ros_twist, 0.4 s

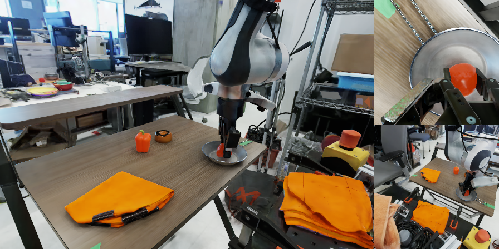R 539 -99 25, -2 1 -100, -72 69 2, 37. Camera 253 411 331, 61 -70 -37, -74 -67 5

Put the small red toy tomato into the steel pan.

twist: {linear: {x: -0.001, y: 0.001, z: -0.002}, angular: {x: 0.00, y: 0.00, z: 0.00}}
gripper: {position: 0.000}
